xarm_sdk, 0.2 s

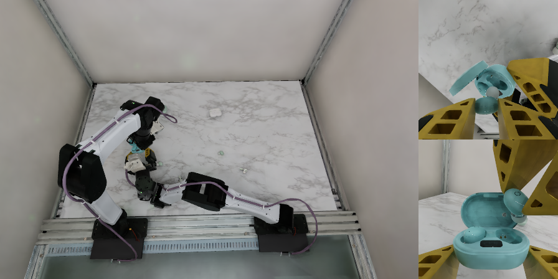R 296 253 77, 97 21 9, 19 -96 20, 58. L 302 242 132, 13 33 -93, -63 -70 -33, 19. Camera -147 -17 938, 50 -2 -87, -3 -100 1
right.set_servo_cartesian([295.7, 253.1, 77.5, 66.1, -77.5, 125.6])
right.set_gripper_position(521)
left.set_servo_cartesian([302.1, 242.2, 132.0, -160.3, 7.0, -39.8])
left.set_gripper_position(173)

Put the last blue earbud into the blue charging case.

right.set_servo_cartesian([295.7, 253.1, 77.4, 66.5, -77.4, 125.2])
right.set_gripper_position(153)
left.set_servo_cartesian([296.2, 241.9, 115.4, -161.2, 10.2, -40.8])
left.set_gripper_position(129)
